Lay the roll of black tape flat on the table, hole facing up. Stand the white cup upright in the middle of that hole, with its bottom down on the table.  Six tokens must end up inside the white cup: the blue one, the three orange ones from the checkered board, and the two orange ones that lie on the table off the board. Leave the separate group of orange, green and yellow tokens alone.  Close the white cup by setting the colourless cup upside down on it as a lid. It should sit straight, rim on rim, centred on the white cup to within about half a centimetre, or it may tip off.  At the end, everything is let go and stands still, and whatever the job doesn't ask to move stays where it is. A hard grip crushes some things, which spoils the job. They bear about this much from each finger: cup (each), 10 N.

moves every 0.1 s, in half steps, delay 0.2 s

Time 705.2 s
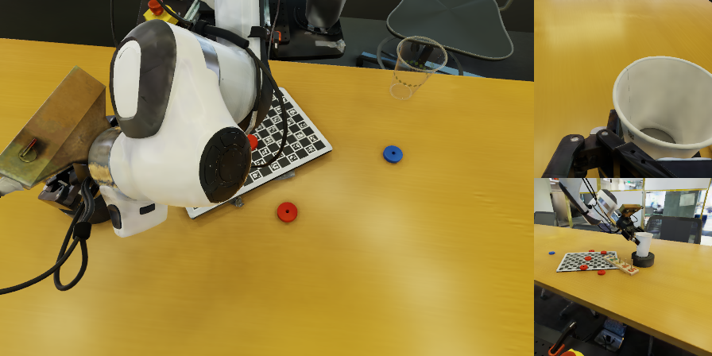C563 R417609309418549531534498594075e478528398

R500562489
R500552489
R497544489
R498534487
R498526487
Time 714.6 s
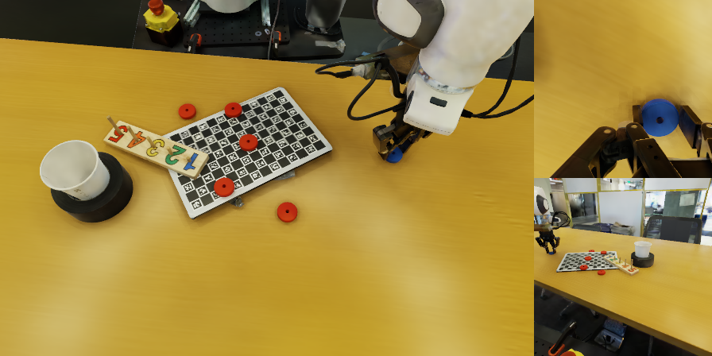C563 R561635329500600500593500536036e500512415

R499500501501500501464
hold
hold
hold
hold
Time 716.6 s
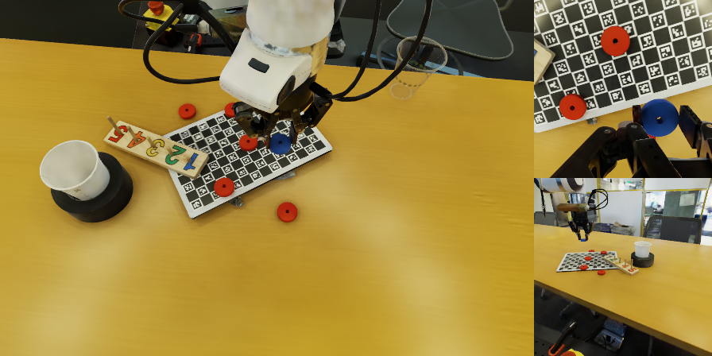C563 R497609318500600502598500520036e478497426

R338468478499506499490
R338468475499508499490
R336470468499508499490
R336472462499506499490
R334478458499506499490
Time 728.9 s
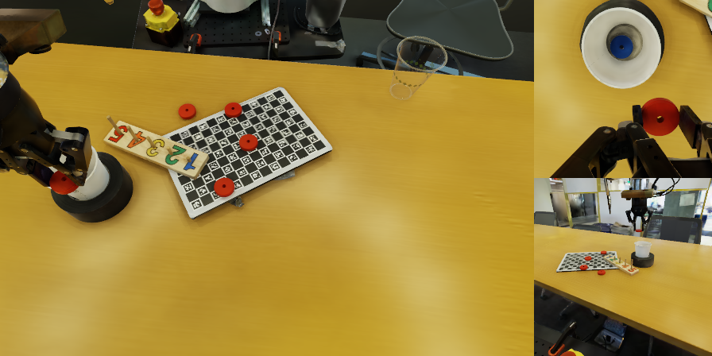C563 R425597298497600500600503503036e459509412

R498572550498494493490
R515574525498494493490
R517568511497496494490
R514564499497496494490
R512554492497496494490
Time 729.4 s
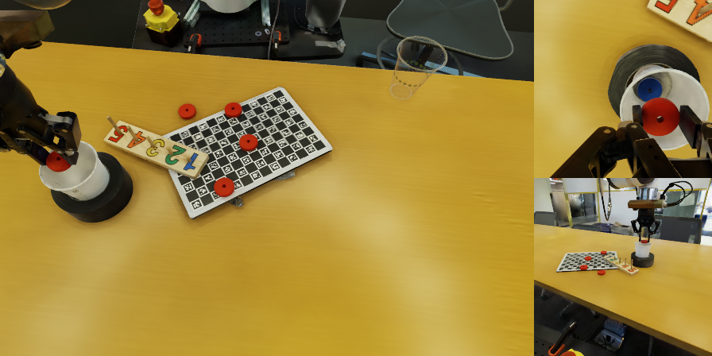C563 R419609309498600502600502504036e456505416

R512544487497496494490
R511530483497496494490
R511520480497496494490
R511512480497496494490
R509508478497496494490
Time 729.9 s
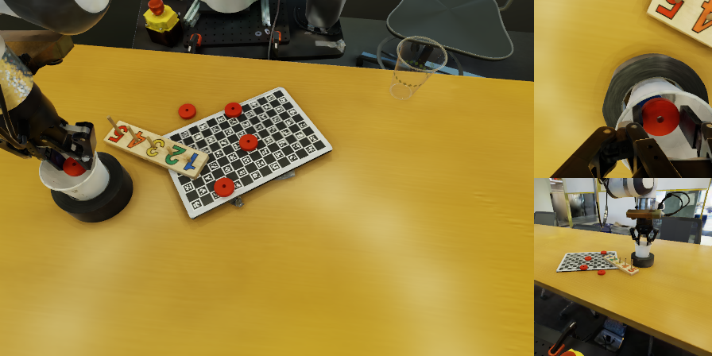C563 R420615310498600502600502504036e456506416

R509508478497496494490
R509508478497496494490
R506508481498496496490
R501506484
R498504487
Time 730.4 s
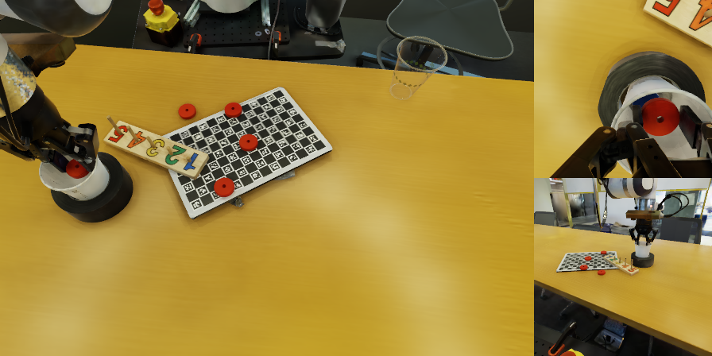C563 R421616309500600501600500505036e456506415

R495500490
R496500496
hold
R500498503
R502498504
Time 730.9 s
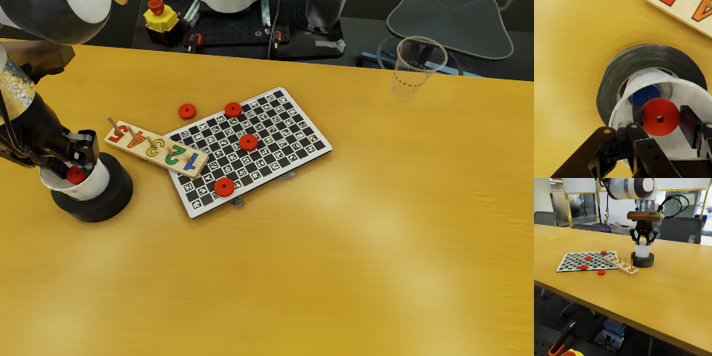C563 R421617307500600500600500506036e456508414

R503498506
R503498506
R502498507
R502498507
R500498506
R502498504
R500498503
hold
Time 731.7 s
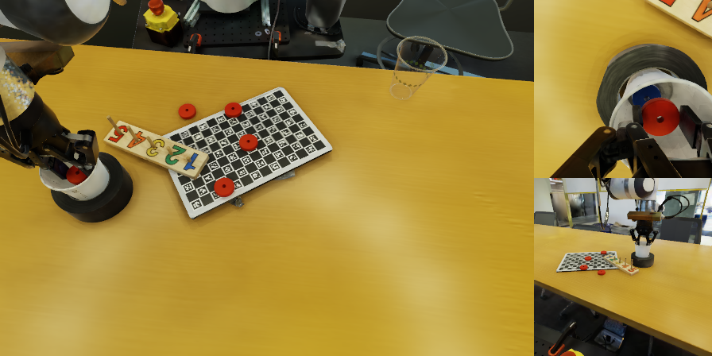C563 R421617307500600501600499506036e456508414

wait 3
R500498503500500500514
R500498503500500500509
R500498503500500500509
hold
hold
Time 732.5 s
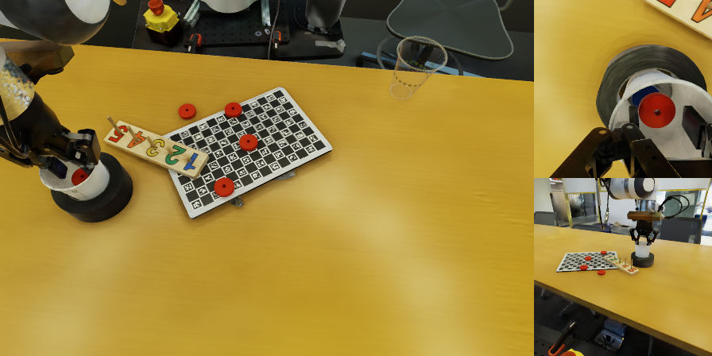C563 R421617307501600501600499506045e456508414

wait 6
R499488501
R499478501
R501442501
R504410501499498501500
R550408517499492501519
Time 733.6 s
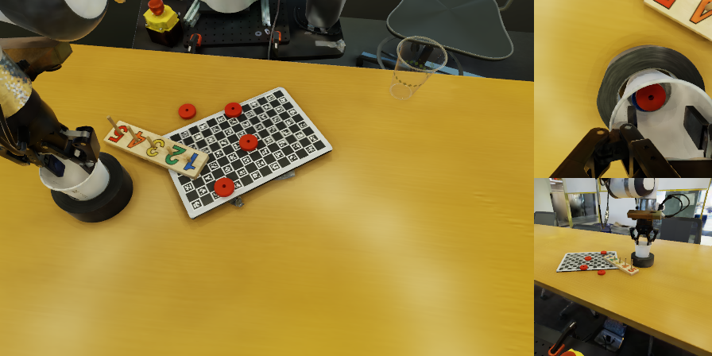C563 R421614308501600501600499506045e456506416

R595418531499486501519
R638460549500480503515
R661498562500480503507
R663530572502480504500
R654546569499482507500
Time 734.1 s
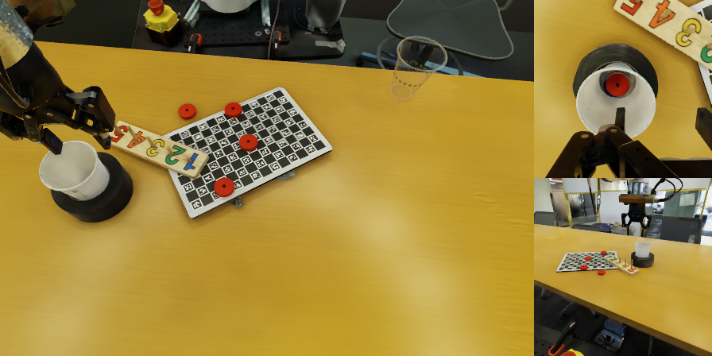C563 R434601311503600501599497513064e460500422

R645556567496484507500
R642558564495484509500
R638562560493486507500
R638564557492486509500
R628578551492486506500
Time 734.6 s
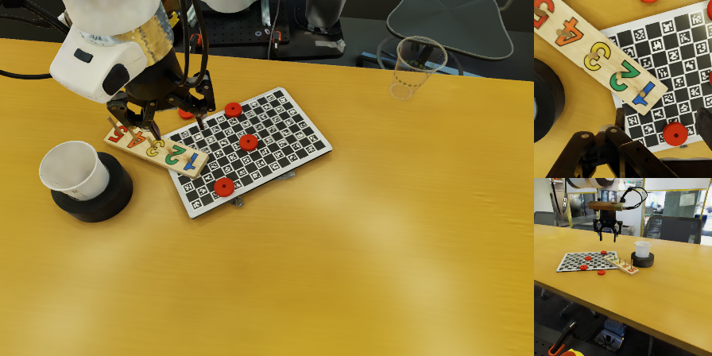C563 R469610324503600504596495528064e468494430

R618590544492486506500
R575588526492492506500
R536584509492496506500
R508566491493500504500
R496550480493502504500
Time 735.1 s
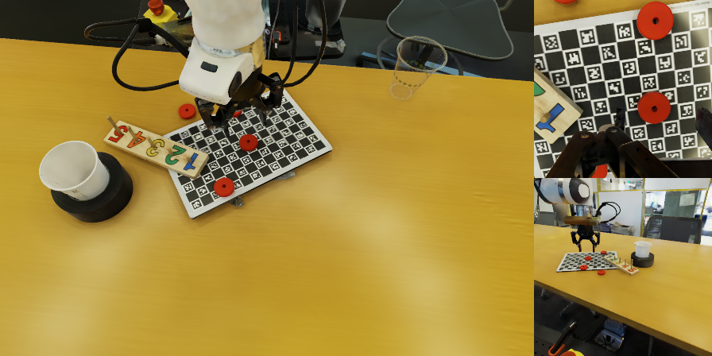C563 R490625335502600504593497537064e473493431

R496532477493502504500
R495518476493502504500
R495510476493504504500
R495508476493504504500
R495508476493504504500
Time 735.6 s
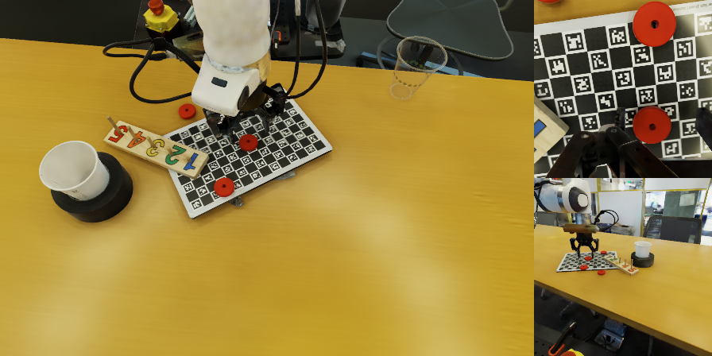C563 R490630335502600504593497537064e474495428

R498508476493504504500
R499508480494502503500
R501508484
R501506490
R501502493
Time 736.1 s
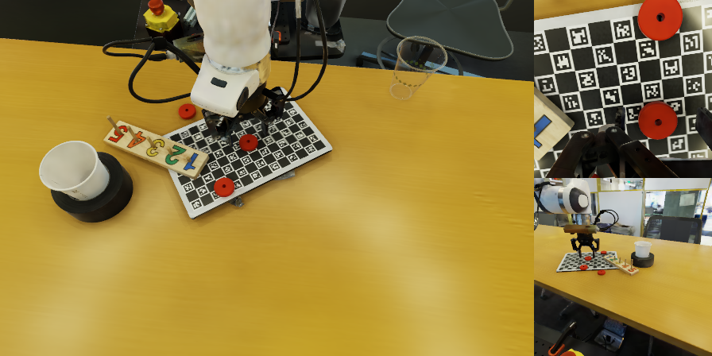C563 R489631333500600501593499536064e474495427

R501500496
hold
hold
hold
hold
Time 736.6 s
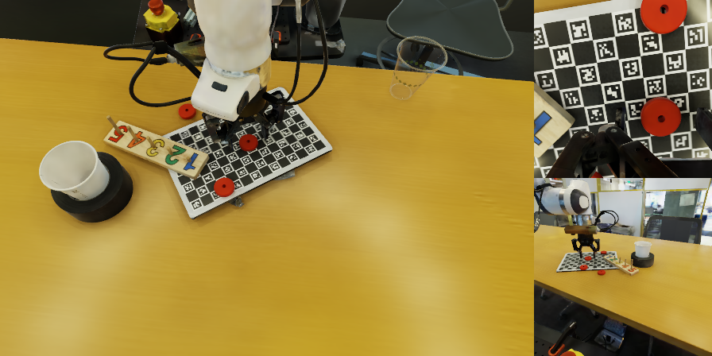C563 R489631332500600501593499536064e474496427

hold
R500500503500500500460
R500500503500500500460
R500500503500500500460
R500500503500500500460
R500500503500500500460
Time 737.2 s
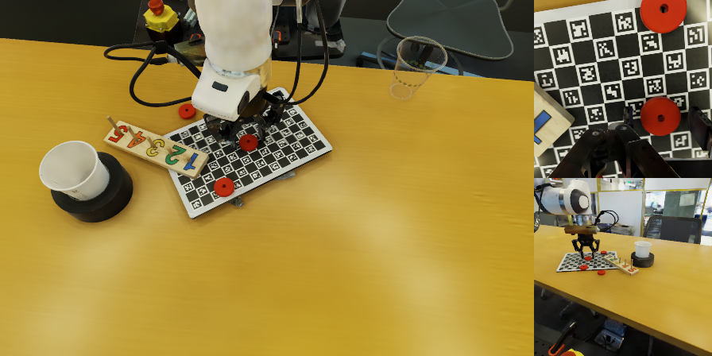C563 R489631332500600501593500536042e474496427

R500500503500500500464
R500500503500500500464
R500500503500500500464
hold
hold
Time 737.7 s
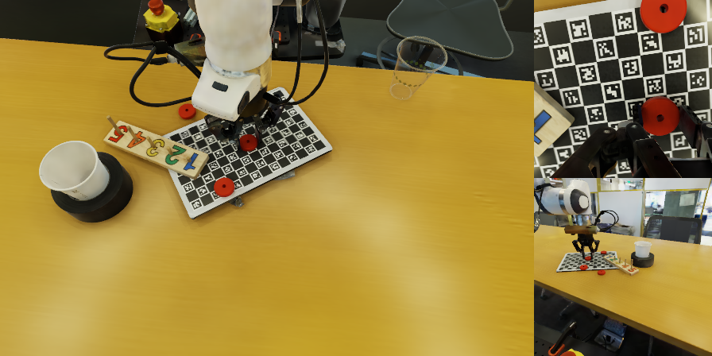C563 R489631332500600501593500536036e474495427

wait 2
R499482501500502500490
R494464500
R471428493500508500490
R450392486500512500490
R416374476503516500490
R391372467503518497490
R371388459503520497490
R364410455504518496490
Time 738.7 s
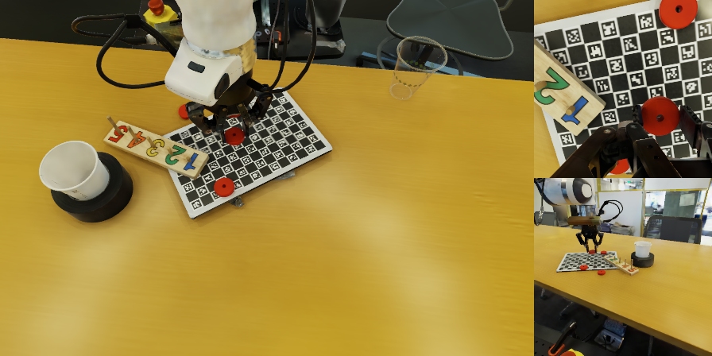C563 R479617328498600499596502529036e472493431

R360430451505514494490
R361444447504514493490
R359458440505512491490
R359470434505512491490
R357482430504512490490
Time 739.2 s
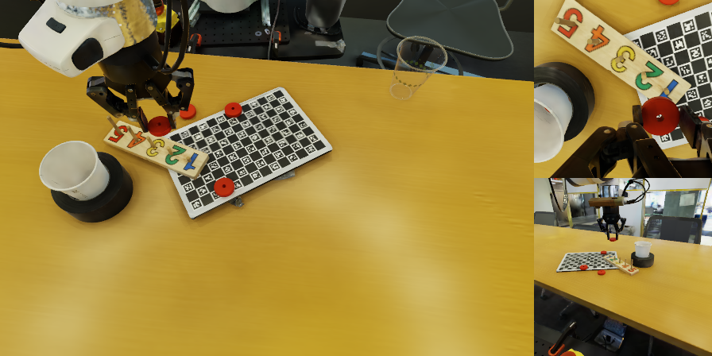C563 R450602320496600499599504515036e466493432

R356492426504512490490
R382518434504508490490
R407542441504506490490
R450560457503500491490
R483568468503498491490
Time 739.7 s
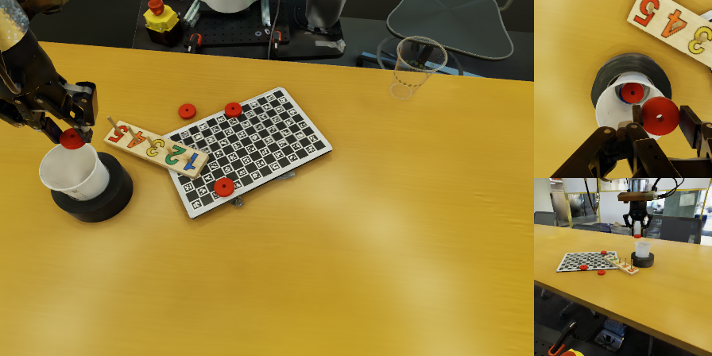C563 R423601311496600499600504504036e459499423

R502568477501496490490
R506566479498494490490
R505554480497494492490
R504542481496494493490
R505524483496496493490
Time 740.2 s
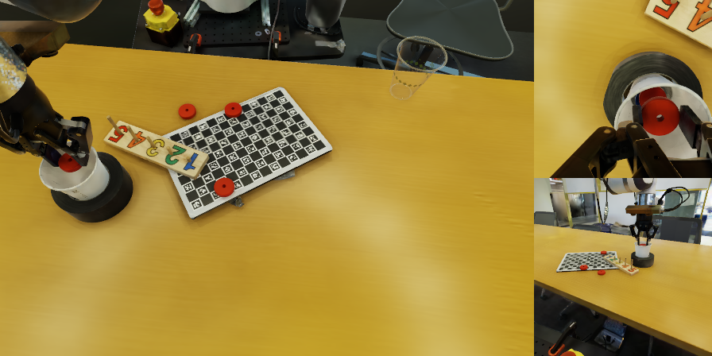C563 R420612310497600503600503503036e457505416

R505512486496496493490
R507504487497496492490
R507500487497496492490
R507500487497496492490
R507500487497496492490
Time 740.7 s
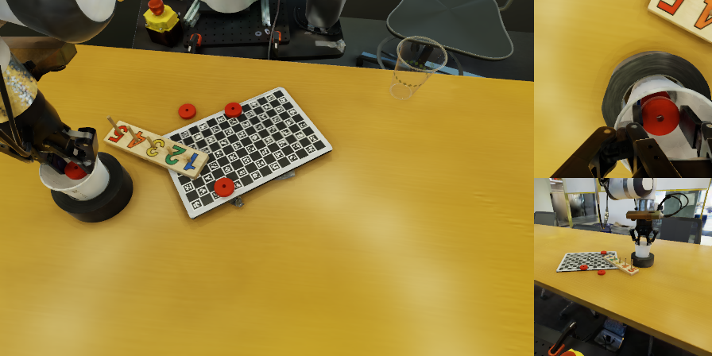C563 R420616309497600503600503504036e456507414

R505502488497496494490
R503502491498496496490
R500504494
R500502497
hold
